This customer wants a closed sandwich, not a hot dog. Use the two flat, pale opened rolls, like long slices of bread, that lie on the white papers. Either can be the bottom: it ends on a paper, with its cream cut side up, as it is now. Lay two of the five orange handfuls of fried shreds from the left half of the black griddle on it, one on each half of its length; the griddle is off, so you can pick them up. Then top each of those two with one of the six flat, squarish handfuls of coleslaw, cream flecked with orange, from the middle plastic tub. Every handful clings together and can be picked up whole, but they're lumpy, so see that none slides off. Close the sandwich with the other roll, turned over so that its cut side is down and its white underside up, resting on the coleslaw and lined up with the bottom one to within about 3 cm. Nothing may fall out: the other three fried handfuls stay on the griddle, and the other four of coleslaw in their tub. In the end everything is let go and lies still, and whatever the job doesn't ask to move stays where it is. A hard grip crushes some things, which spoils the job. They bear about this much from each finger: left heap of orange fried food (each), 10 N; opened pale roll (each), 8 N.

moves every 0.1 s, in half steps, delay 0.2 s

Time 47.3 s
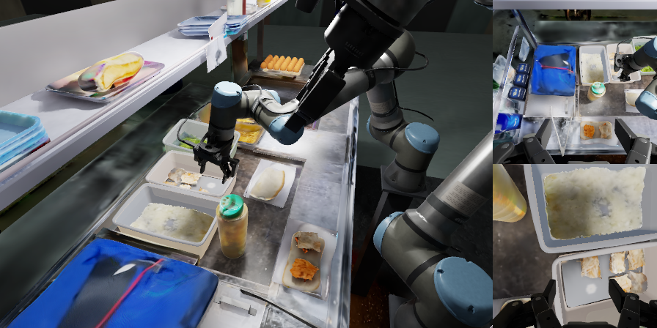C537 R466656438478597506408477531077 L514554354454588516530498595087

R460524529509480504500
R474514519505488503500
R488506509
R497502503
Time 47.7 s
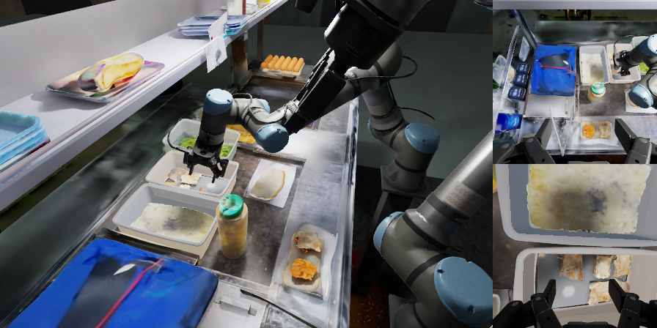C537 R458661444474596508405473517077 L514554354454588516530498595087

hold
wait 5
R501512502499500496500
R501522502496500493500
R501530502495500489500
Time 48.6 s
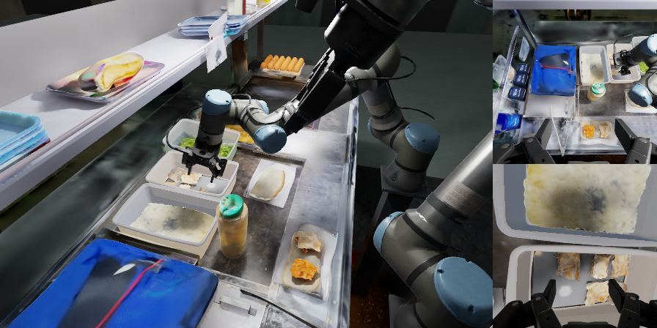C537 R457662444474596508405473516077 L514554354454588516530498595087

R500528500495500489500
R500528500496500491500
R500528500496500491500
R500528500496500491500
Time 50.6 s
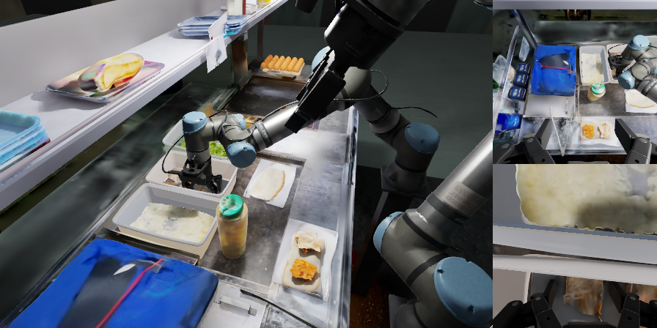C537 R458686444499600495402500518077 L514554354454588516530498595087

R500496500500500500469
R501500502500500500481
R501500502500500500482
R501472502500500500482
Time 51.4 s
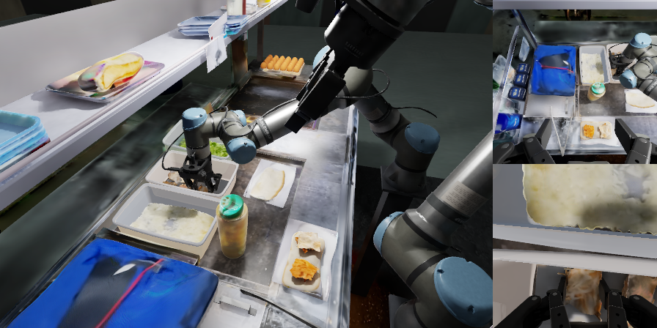C537 R459678445499600496402499519048 L514554354454588516530498595087

R560392501512514524490
R576404490507522517490
R584414482501526512490
R592424474496530507490
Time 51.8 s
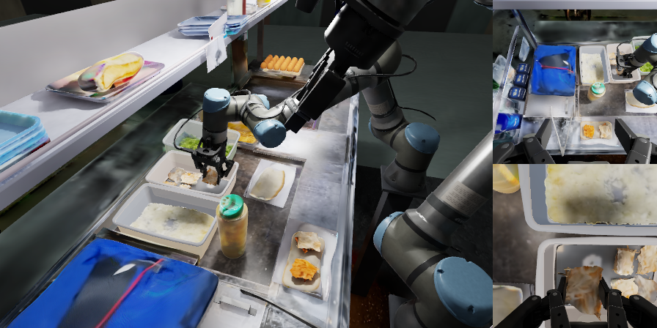C537 R470660445484599505405484528048 L514554354454588516530498595087

R596426473495530505490
R596428473495532505490
R596428473495532505490
R590432474495530505490
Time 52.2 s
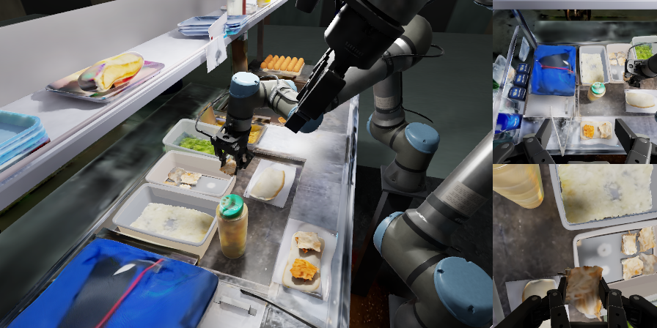C537 R488647440482598506413482546048 L514554354454588516530498595087

R587434475495528503490
R567450480497520503490
R550462485497516503490
R523480494499508502490
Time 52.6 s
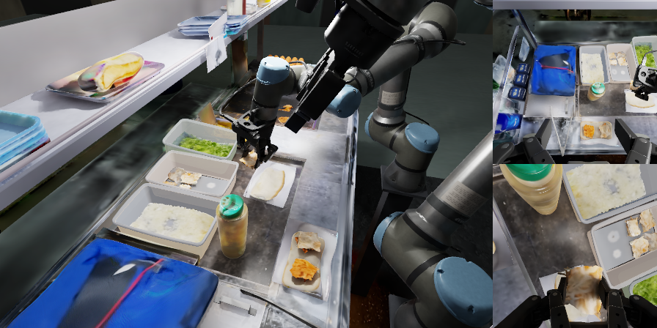C537 R503636435481598506424481562048 L514554354454588516530498595087

R510488497
hold
hold
hold
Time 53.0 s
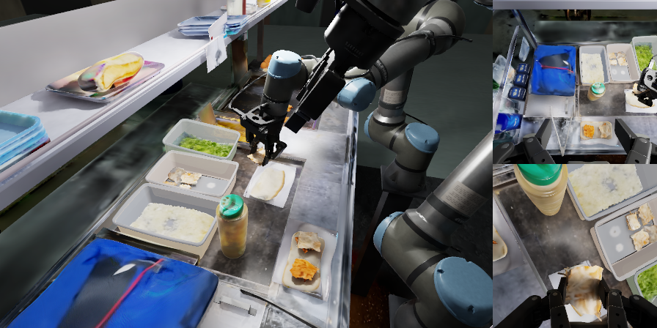C537 R506634435480598507426481564048 L514554354454588516530498595087

hold
R499498498
R501502487498504501490
R502508475498510499490
R504516460496518499490
R507524448493522498490
R510528435491526498490
R514534428491530498490
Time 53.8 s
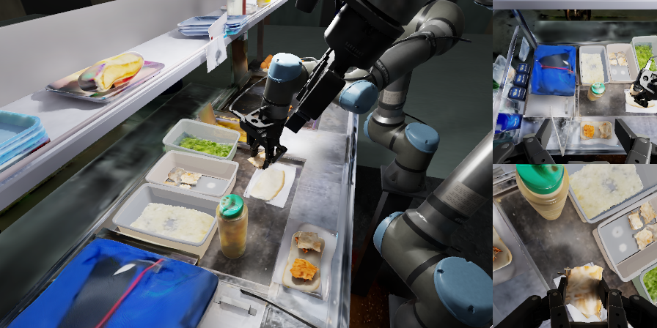C537 R507635428481598506432483572048 L514554354454588516530498595087

R516536419491536498490
R521538414491538496490
R525542408493540496490
R528542404493542496490
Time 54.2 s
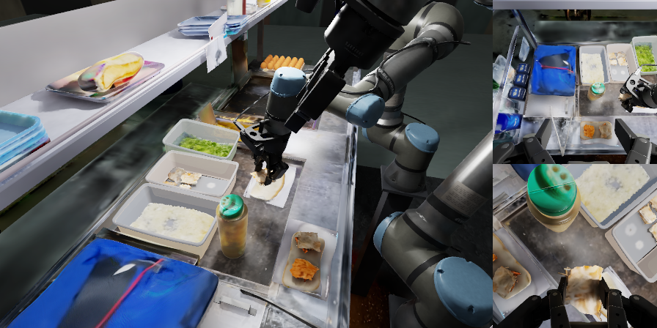C537 R510641414483599504449488585048 L514554354454588516530498595087

R532544403491544496490
R537546403490544494490
R539546405492544494490
R542548408494544493490
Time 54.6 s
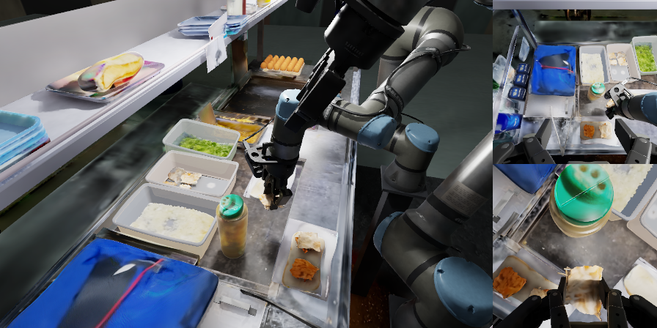C537 R515648397487599502474494596048 L514554354454588516530498595087

R542544410495542495490
R546542417495540495490
R546540422497538495490
R544538431497534495490
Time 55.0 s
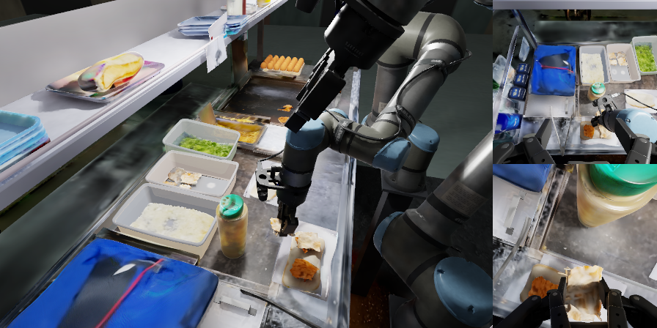C537 R523656380491600502501498600048 L514554354454588516530498595087

R539534438498530494490
R534530450499526496490
R529524459499522496490
R523520471499516498490
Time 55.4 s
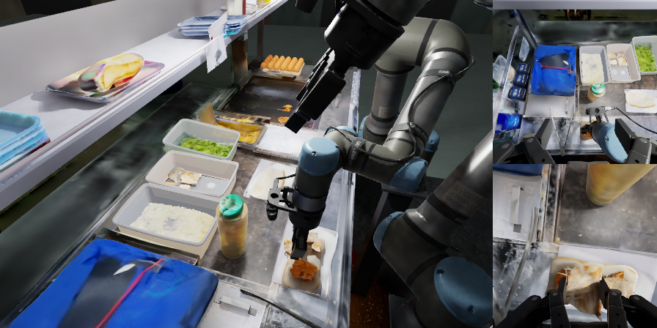C537 R531662369494600502521500598048 L514554354454588516530498595087

R514514482499510498490
R506508492
R501506498
hold
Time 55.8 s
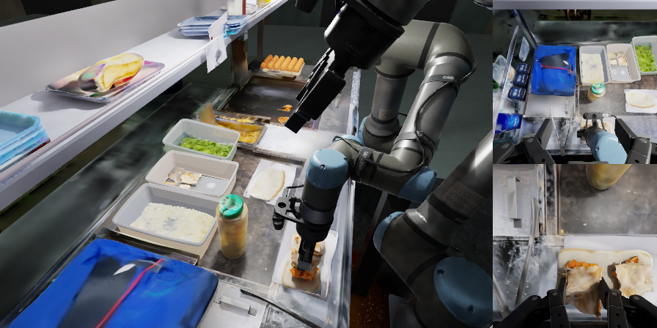C537 R534664365495600502528500596048 L514554354454588516530498595087

hold
hold
hold
hold
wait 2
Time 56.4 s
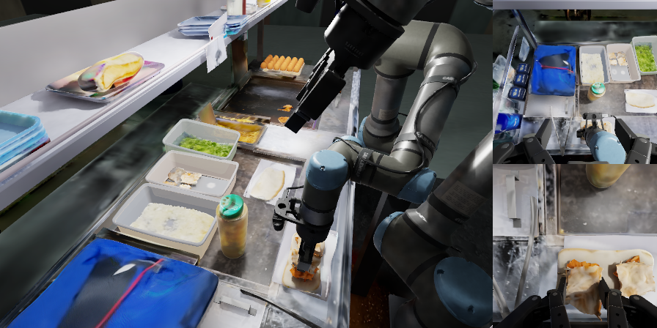C537 R534665365495600502528500596048 L514554354454588516530498595087

hold
R500510500
R500518500
R501526502
R501528502
R501526502
R501522502
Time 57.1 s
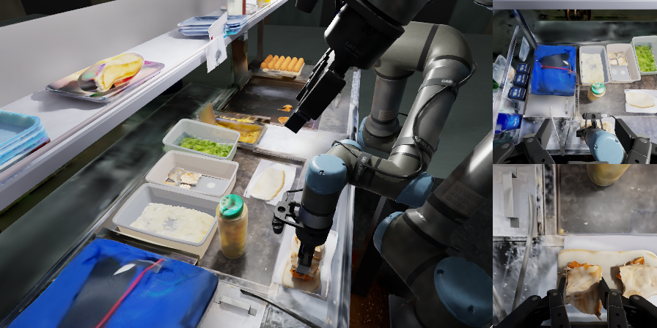C537 R534668364495600502528500596048 L514554354454588516530498595087

R501514504
R501510502
R501506502500500500527
R501504502500500500527
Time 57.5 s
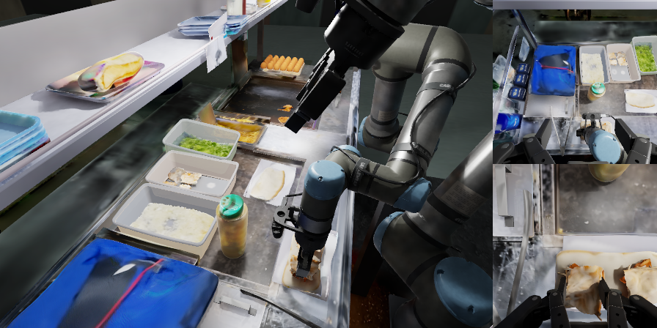C537 R534671364495600502528500596048 L514554354454588516530498595087

R501502502500500500527
R501500502500500500519
R501500502500500500507
hold
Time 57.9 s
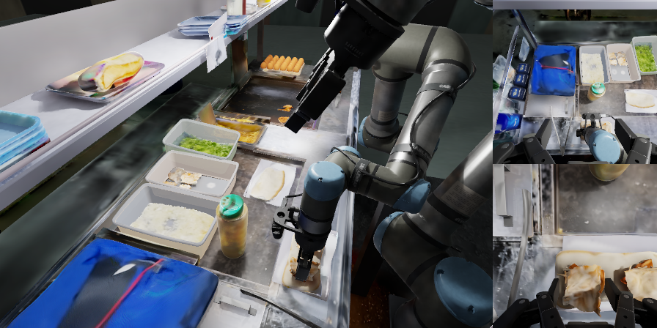C537 R534671364495600502528500596075 L514554354454588516530498595087

R499470504
R500442508496500501500
R497422542481500505500
R496424571468502511500
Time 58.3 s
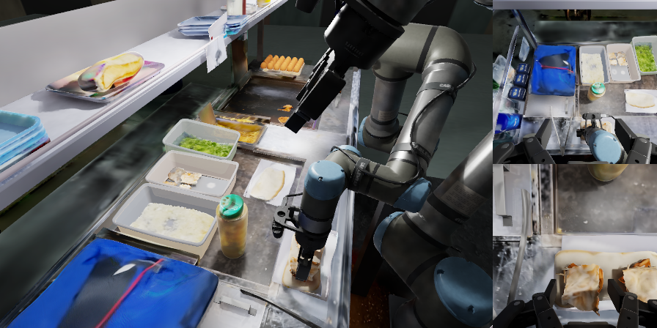C537 R534667365495600501528500596074 L514554354454588516530498595087

R496430596460502513480
R498430594460502513480
R497432598459502511480
R496432596460502513495
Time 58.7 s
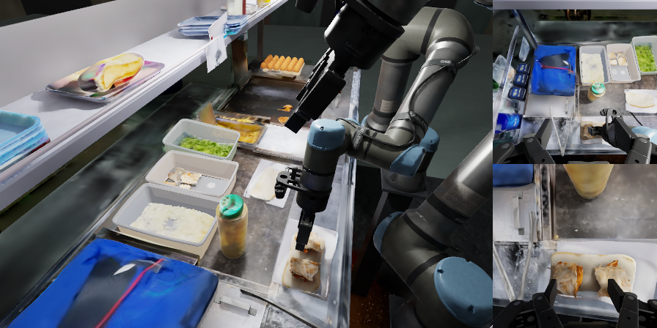C537 R534654380488597479528524593060 L514554354454588516530498595087

R496434594460502513500
R497436590462500512500
R496450571469500508500
R497462552477500506500
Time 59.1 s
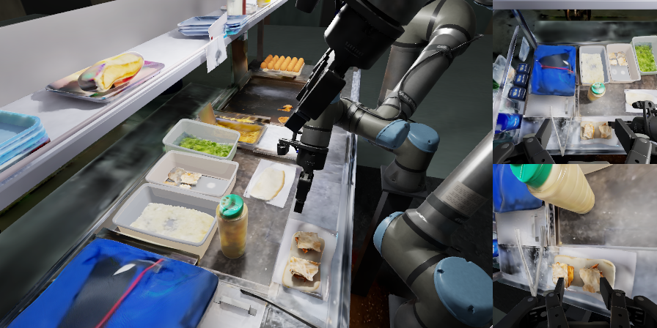C537 R533642397481587455527548583055 L514554354454588516530498595087

R498482525488502503500
R501492510
hold
hold
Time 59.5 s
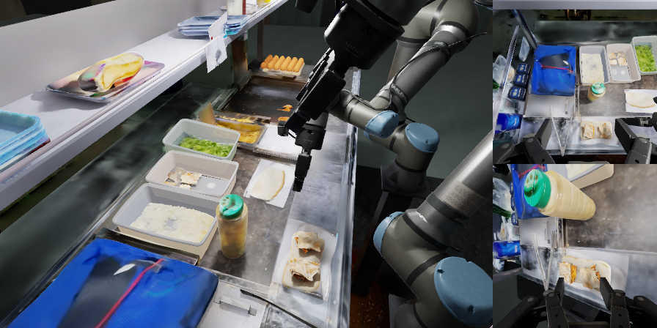C537 R533638404478582447526557578055 L514554354454588516530498595087

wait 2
R498504507
R491520527499496498500
R480540557497494495500
R472562588492492492500
R470574613487492491500
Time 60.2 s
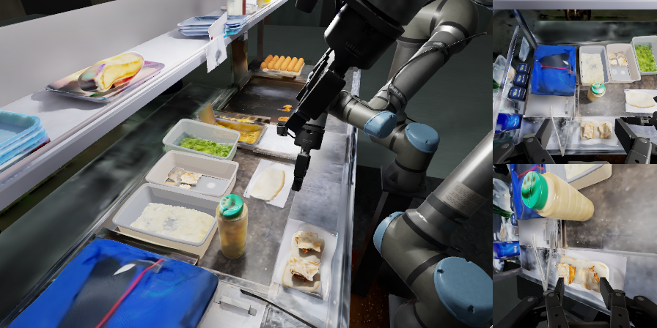C537 R531641408480582446524558578055 L514554354454588516530498595087

R472580636480492493500
R476580653474494495500
R484574666467496500500
R494564673462500506500
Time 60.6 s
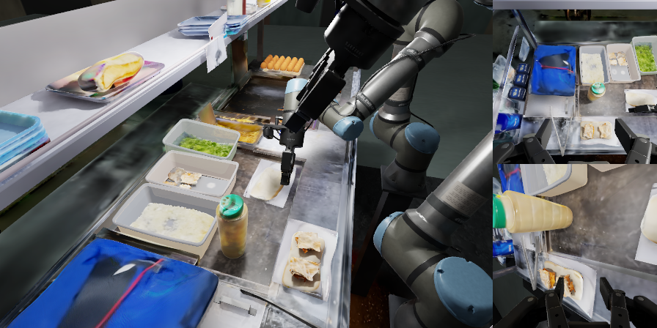C537 R526654431487575436524565572055 L514554354454588516530498595087

R502552673460506513500
R512542671460512519500
R518530661462516522500
R522522645467516525500
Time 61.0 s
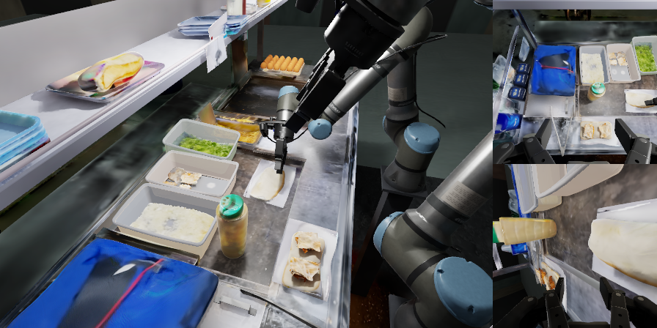C537 R526664463480556420520582553055 L514554354454588516530498595087

R522514622473516524500
R521510594480514520500
R514504560487510512500
R507502527495506505500
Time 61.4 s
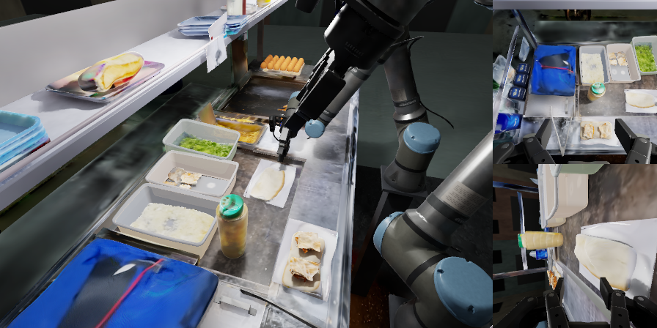C537 R530667487465537414511593535055 L514554354454588516530498595087

R502502506
hold
hold
hold
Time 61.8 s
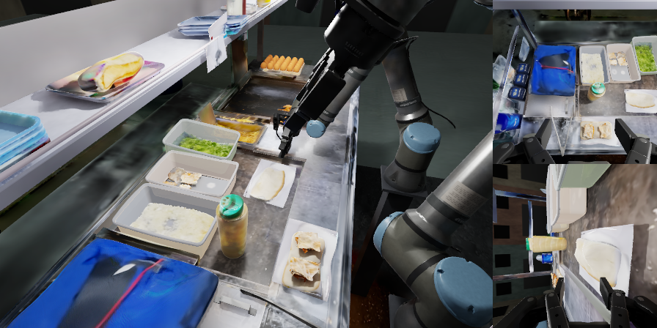C537 R530667490462534414509594533055 L514554354454588516530498595087

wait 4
L489506505500504500500
L460522521500516500500
L420550550498532499500
L387582588497548497500
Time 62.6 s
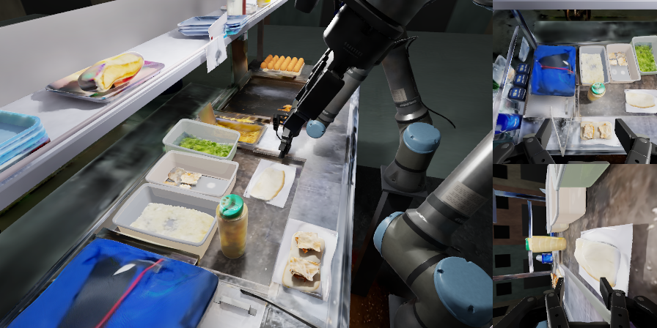C537 R530667490462534414510594533055 L512555355455588517533499595087

L368618634497562497500
L367654684497574497500
L387692739495582497500
L440632665498554499500
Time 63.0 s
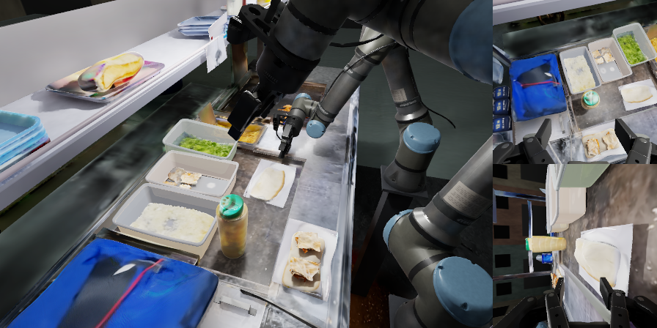C537 R530667490462534414510594533055 L489574377465589530564499576087

L473652689498556499500
L505688730498566499500
L509670707498558499500
L548672698498556499500
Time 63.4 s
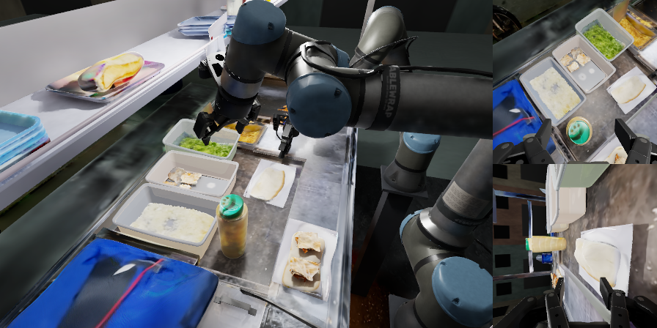C537 R530667490462534414510594533055 L481606416481590540590500544087

L592696714498560501500
L587674690498554499500
L608658658498548501500
L630662648498550501500
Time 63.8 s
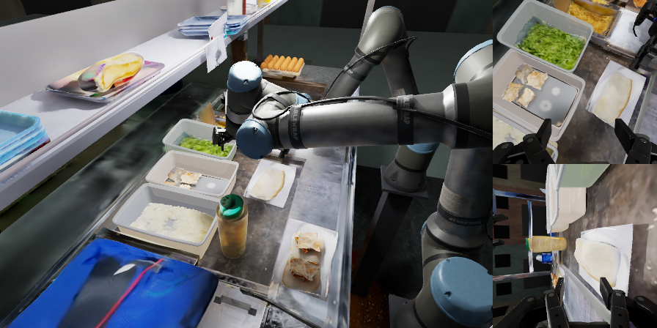C537 R530667490462534414510594533055 L494640454496590543600500508087

L619642628498542499500
L606614590499534498500
L597596570500528500500
L601596569500528500500
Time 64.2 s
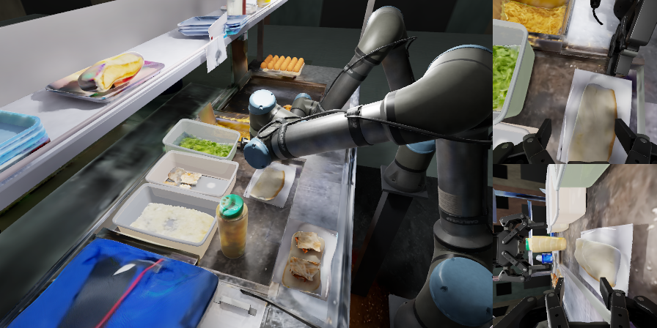C537 R530667490462534414510594533055 L512661474506591542599500485087

L545542528500512500500
L510512506
hold
hold
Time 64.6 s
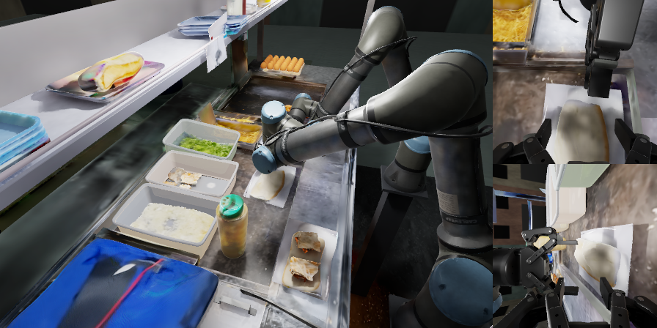C537 R530667490462534414510594533055 L524673483512591541596500472087

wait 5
L501510504
L502520506
L504528507
L504530507
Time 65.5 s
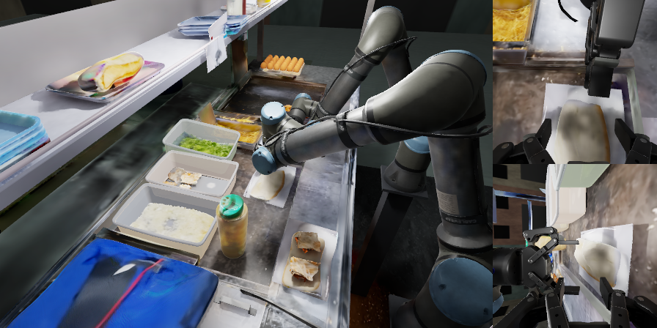C537 R530667490462534414510594533055 L524675483512591541596500472087

L504530509
L504530509
L504528509
L504528507500498500500
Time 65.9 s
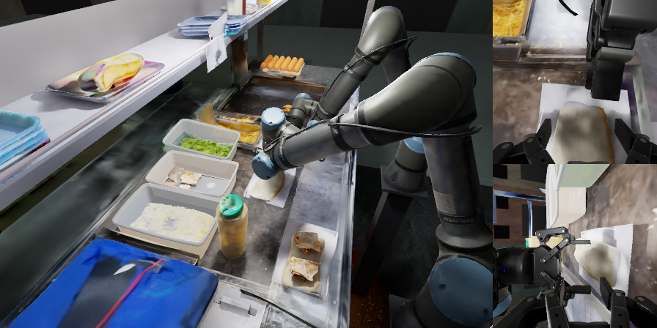C537 R530667490462534414510594533055 L525681484512591541596500472087

L504528507
L504528507
L504524507
L503520505
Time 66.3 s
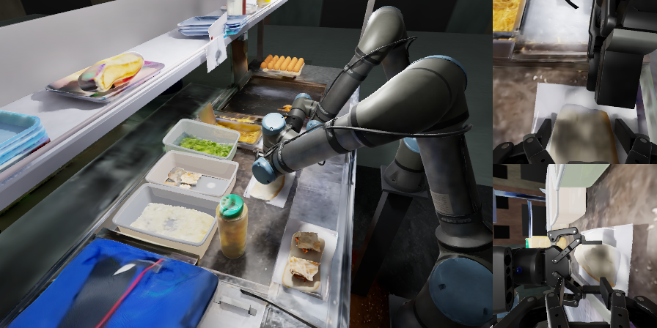C537 R530667490462534414510594533055 L525686486511591541596500473087

L503514503
L501510504
L502504501500500500492
L501500502500500500492
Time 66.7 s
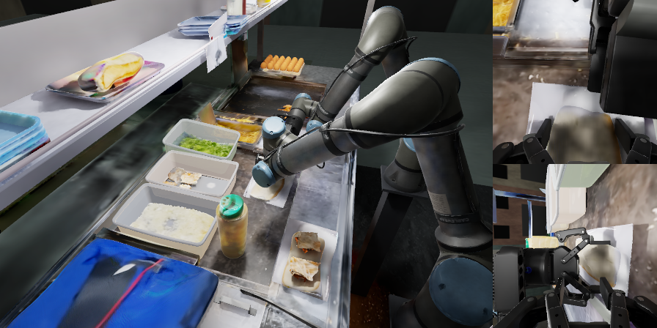C537 R530667490462534414510594533055 L526689486511591541596500473087

L501498502500500500493
hold
L501490502504500499500
L500482500508500498500
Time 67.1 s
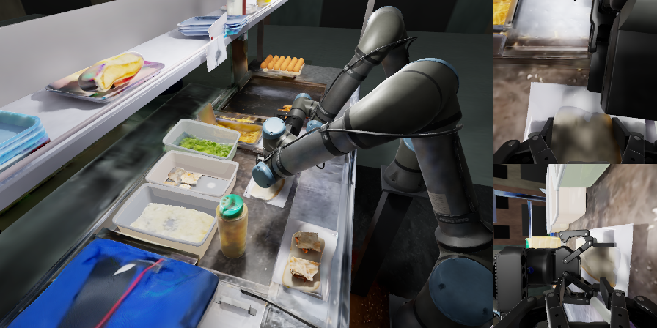C537 R530667490462534414510594533055 L526689486512591541596500473080

L499464498514500496500
L497450497519500495500
L496442493523500494500
L495444489523500494500
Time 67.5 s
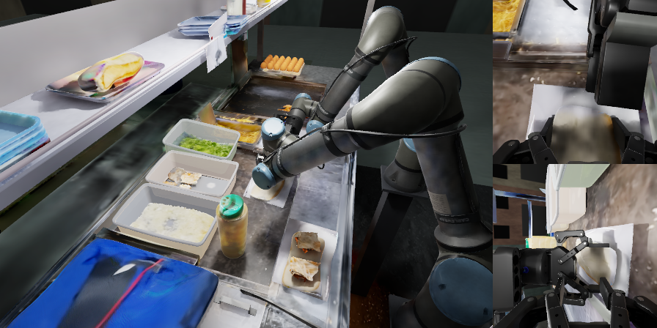C537 R530667490462534414510594533055 L526684486514587547596500473080

L495454489519500495500
L496462491515500496500
L497480495508500500500
L499490498
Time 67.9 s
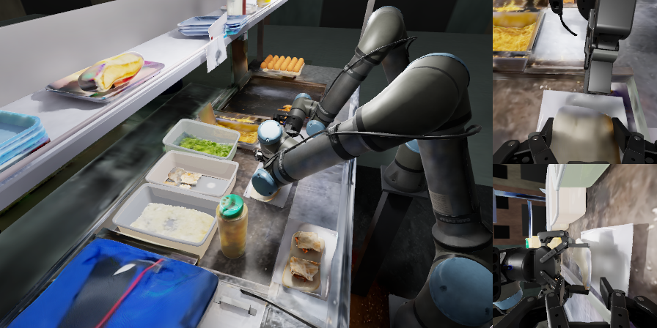C537 R530667490462534414510594533055 L525676485517580558596499473080

hold
hold
hold
hold
